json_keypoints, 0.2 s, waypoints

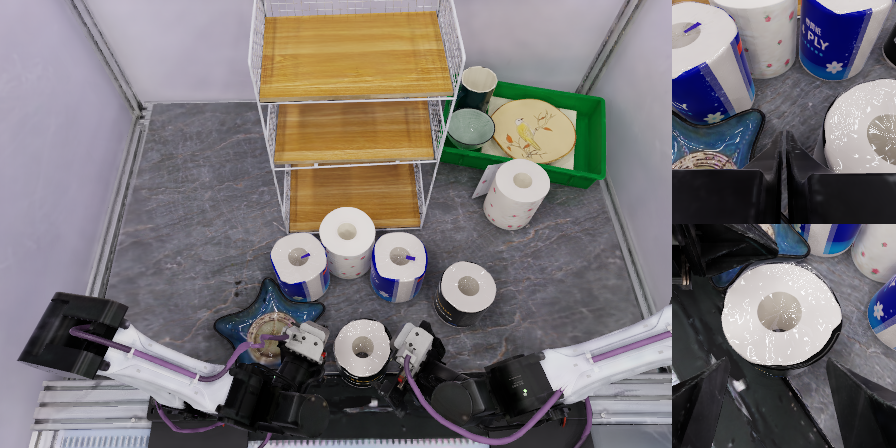R 42 -36 119, 53 75 -40, 82 -57 3, 80. L 105 78 99, 90 -40 -18, -41 -91 -2, 0. Camera -155 24 956, 49 3 -87, 0 -100 -3
{"right": {"points": [-21.8, -125.8, 166.6, 0.7, -7.5, 117.6, 83.0, -64.3, 120.2]}, "left": {"points": [-2.4, 126.3, 120.9, 101.0, 68.7, 98.9, 109.3, 86.9, 99.3]}}

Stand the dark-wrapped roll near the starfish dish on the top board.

{"right": {"points": [-14.6, -116.2, 121.1, 7.1, 2.8, 73.7, 89.4, -53.1, 75.4]}, "left": {"points": [-5.1, 109.3, 82.0, 98.3, 51.0, 61.4, 106.5, 69.3, 60.7]}}
